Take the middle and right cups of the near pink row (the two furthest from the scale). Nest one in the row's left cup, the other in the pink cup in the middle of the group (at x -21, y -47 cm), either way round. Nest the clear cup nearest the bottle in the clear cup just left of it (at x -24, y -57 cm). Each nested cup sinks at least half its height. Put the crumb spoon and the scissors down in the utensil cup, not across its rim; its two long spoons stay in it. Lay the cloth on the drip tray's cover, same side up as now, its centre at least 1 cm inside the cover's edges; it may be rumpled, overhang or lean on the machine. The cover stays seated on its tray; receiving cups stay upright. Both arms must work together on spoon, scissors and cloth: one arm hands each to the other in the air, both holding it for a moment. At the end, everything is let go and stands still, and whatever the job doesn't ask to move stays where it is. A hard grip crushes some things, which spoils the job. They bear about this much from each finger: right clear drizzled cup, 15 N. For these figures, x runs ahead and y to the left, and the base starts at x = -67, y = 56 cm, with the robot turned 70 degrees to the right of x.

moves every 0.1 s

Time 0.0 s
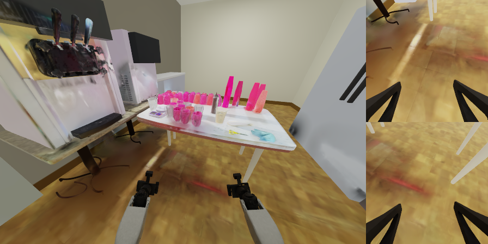C529 R591688364509561579599485500089e579656213 L442686367493560580599515498089e449656214 E500529

R500493500e500493500 L500493500e500493500 B500500501
R499485501e500486501 L499485500e500486500
R499478501e500481501 L498479500e500481500
R499476502e500479502 L499476501e499479500
R499474502e499478502 L499475501e499478500
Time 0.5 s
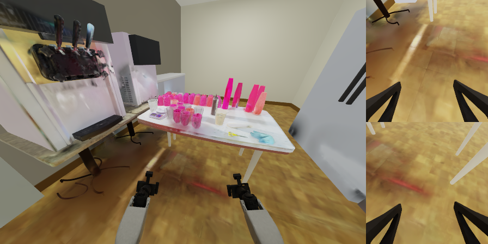C529 R591689362509561578599485500089e580657210 L442687364492560579599515498089e450657212 E500529

R499474502e499477502 L499474501e499477500
R499474502e500477502 L499474501e500477500
R500474502e500477502 L499474501e500477500
R500475502e500477502 L499474501e500477500
R499474502e500477502 L499474501e500477500
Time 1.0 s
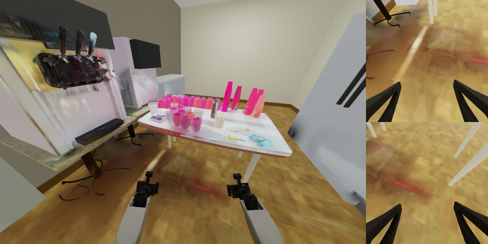C529 R591689365509561578599485500089e579657214 L442687368493560579599515498089e449657216 E500529

R499475502e500477502 L499474501e500477500
R499475502e499477502 L499474501e500477500
R499475502e499477502 L499476500e500477500
R499474502e500477502 L500476500e500477500
R500474502e500477502 L500477500e500477500
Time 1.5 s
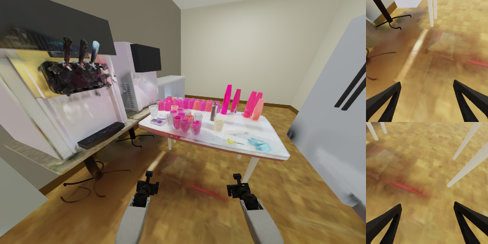C529 R589687359509561578599485500089e577655207 L440685362493560580599515498089e447655210 E500529

R500474502e500477502 L500477500e499477500
R499474502e500477502 L500477500e499477500
R500474502e500477502 L500477500e500477500
R499474502e499477502 L499477500e500477500
R499475502e499477502 L500477500e500477500
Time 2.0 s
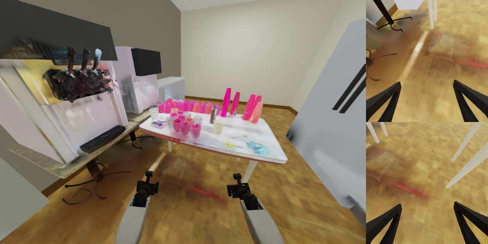C529 R592688363510561578599485499089e579656212 L443686367493560580599515498089e449656215 E500529

R500475502e500477502 L500477500e500477500
R500474502e500477502 L500477500e500477500
R500474502e500477502 L499477500e500477500
R500474502e500477502 L499477500e500477500
R499474502e500477502 L500477500e500477499
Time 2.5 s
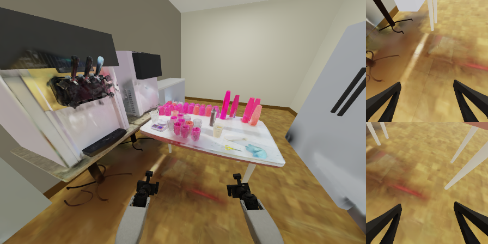C529 R594691361509561578599485500089e582659210 L445688365493560580599515498089e452659212 E500529

R499474502e500477502 L500477500e500477499
R500475502e500477502 L500477500e500477499
R500475502e499477502 L500477500e500477500
R499475502e499477502 L500477500e500477500
R499475502e500477502 L500477500e500477500
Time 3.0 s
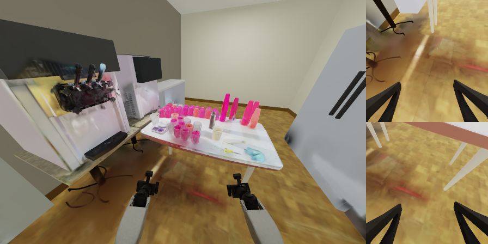C529 R594686369509561578599485500089e582654218 L445683372493560580599515498089e452654220 E500529

R500475502e500477502 L500477499e500477499
R500475502e500477502 L500477500e500477499
R500475502e500477502 L500477500e500477500
R500475502e500477501 L500478500e500477500
R500475502e500477501 L500478499e500477499
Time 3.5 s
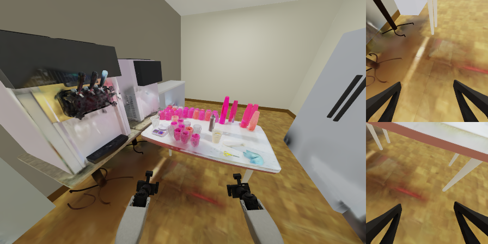C528 R589688365510561578599485499089e576656214 L440685369493560580599515498089e446656217 E500529

R499475501e500477501 L500478499e500477499
R499476501e500477501 L500478499e500477500
R500476501e500477501 L500477500e500477500
R500476501e500477500 L500477500e500477500
R500476501e500477500 L500477500e500477500
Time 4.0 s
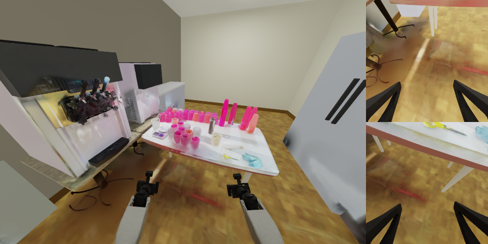C529 R589685365509561578599485500089e577654214 L440683368493560580599515498089e447653216 E500529

R500476501e500477501 L500478500e500477500
R500476501e499477501 L500478500e500477500
R500476501e499477501 L500478499e500477500
R500476501e500477500 L500478499e500477500
R500476501e500476500 L500477500e500477500
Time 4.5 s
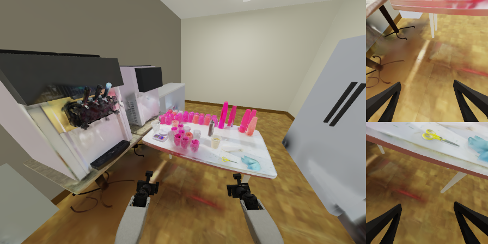C529 R589689363509561578599485500089e577657212 L440686366493560580599515498089e447657214 E500529

R500476501e500476501 L500477500e500476500
R500476501e500477501 L500477500e500477500
R500476501e500477501 L500478500e500477500
R500476501e500477501 L500478500e500477500
R500476501e500477500 L500478499e500477500
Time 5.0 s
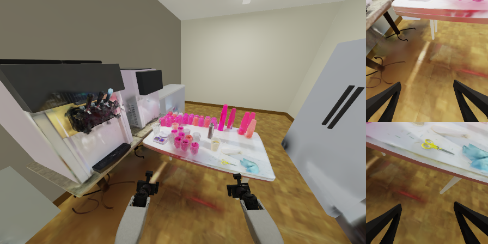C529 R591687365509561579599485501089e580655214 L442685367492560580599515499089e450655215 E500529

R500476501e500477500 L500478499e500477500
R500476501e500477500 L500478500e500477500
R500476500e500477500 L500478500e500477500
R500476500e500477500 L500478500e500477500
R500477500e500477500 L500478499e500477500
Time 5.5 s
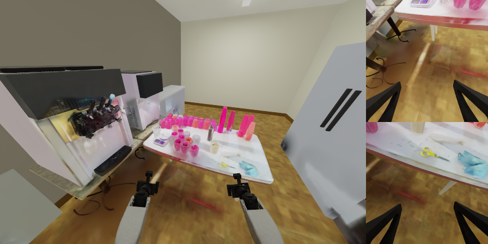C529 R586687365508561579599485501089e576656213 L438685366492560580599515499089e446656214 E500529

R500478500e500477500 L500478500e500477500
R500478500e500477500 L500478500e500477500
R500483500e500483500 L500484500e500483500
R500490500e500490500 L500491499e500490499
R500496499e500495499 L499496500e500495500
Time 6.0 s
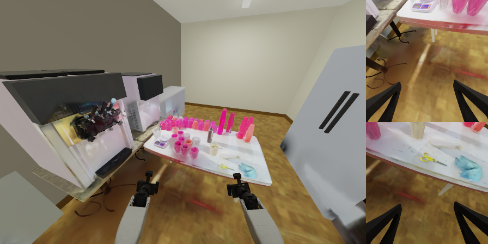C529 R592689363510561579599485499089e579657212 L443687367493560580599515497089e449657215 E500529

Re500497499 L500498500e500497500
Re500497499 Le500497500
Re500497499 Le500497500
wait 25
R500491500e500491500 L499491500e500491500
R500484500e500484500 L500485500e500484500
R500479501e500479501 L500479500e500479500
R500477501e500478501 L500478500e500478500
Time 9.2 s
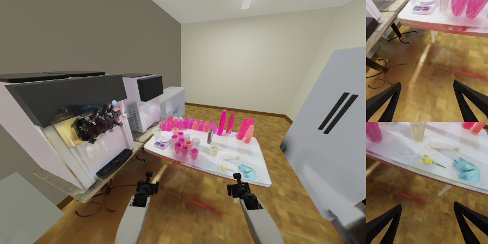C528 R592686367510561579599485499089e578655216 L443684372494560580599515497089e448655219 E500529

R500477501e500477501 L500478500e500477500
R500477500e500477500 L500477500e500477500
R500476501e500477500 L500477499e500477500
R500477501e500477501 L500477500e500477500
R500476501e500477501 L500477500e500477500
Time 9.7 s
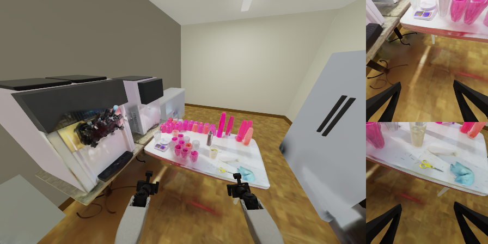C528 R592686366510561579599485499089e579655215 L443683370493560580599515498089e449654218 E500529

R500477500e500477500 L499477500e500477500
R500477501e500477500 L500478500e500477500
R500476501e500477501 L500478500e500477500
R500476501e500477501 L500478500e500477500
R500477501e500477500 L500478500e500477500
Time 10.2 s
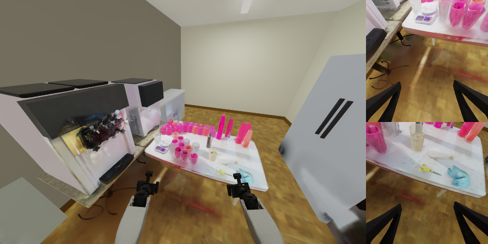C529 R590689363509561579599485501089e579658211 L441687365492560580599515499089e449658213 E500529

R500477501e500477501 L500478500e500477500
R500476501e500477500 L500478499e500477500
R500476500e500477500 L500477500e500477500
R500477500e500477500 L500477500e500477500
R500476501e500477501 L500477500e500477500
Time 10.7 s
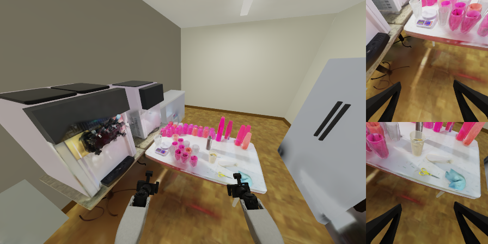C529 R592683361509561579599485500089e580652210 L443681364493560580599515498089e450652212 E500529

R500477501e500477501 L500478500e500477500
R500477501e500477501 L500478500e500477500
R500477501e500477501 L500477500e500477500
R500483501e500483501 L500483500e500483500
R500490501e500490500 L500490500e500490500
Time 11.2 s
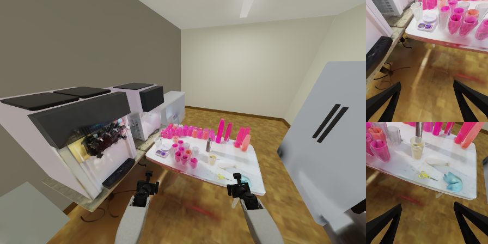C530 R591688364508561579599485501089e581657213 L442686366492560580599515499089e451657214 E500529

R500496500e500495500 L499496500e500495500
R500498500e500497500 L500498500e500497500
Re500497500 Le500497500
R500498500e500497500 L500498500e500497500
L499498500
L500498500
R500498500
R500498500
R500498500
R500498500
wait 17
R500498501
hold
R503498495499497500500 L502499497499504500500
R506498489497493499500 L504499494498507500500
R516496475493486497500 L507498488495515502500
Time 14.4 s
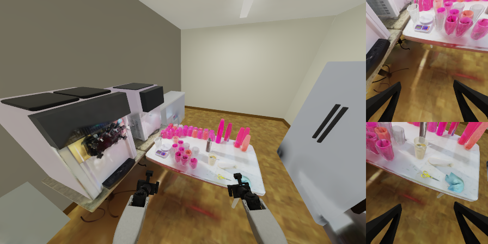C530 R591688362503563578599486508089e587656211 L444685365498560580599514492089e446656213 E500529

R524498463490480495500 L510501481493522502500
R530496454489475494500e591471472 L511501477492527503500
R533495448487471494500e603459472 L508501476491529504500e427476499
R534495441485466494500e612446473 L510500474490531504500e425471505
R536494433483462493500e619432475 L514500472490534504500e425466511
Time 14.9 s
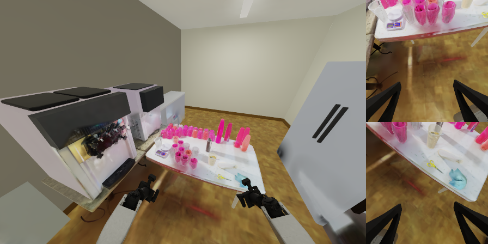C530 R600687350487572569592484535089e612649204 L452687356525570567588513454089e422650212 E500529

R541493426481458493500e625418478 L516500471489536503500e427462517
R544492419479453492500e627405482 L514497471489537504500e430459524
R547491411476449491500e627393486 L513497470489538504500e436458529
R549490408475448491500e622387491 L512498470489539504500e444458534
R545490415477453491500e606395494 L503498480492527504500e461469525
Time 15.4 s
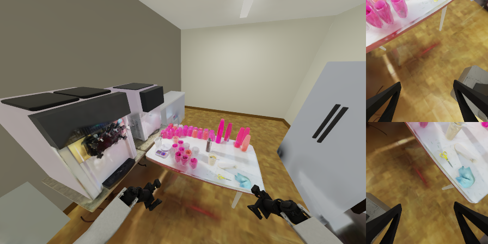C530 R608686336472579554578486562089e636634199 L462688343550578537555504416089e401638220 E500529

R545489414476452491500e599393498 L498497486494521504500e472475523
R546488413476452491500e591393502 L500497489495519503500
R542488422478457492500e577403505 L502497494497514502500
R538489432481462493500e564414507 L501498498499509502500
R531490445484470494500e549431507 L499498500500503501500
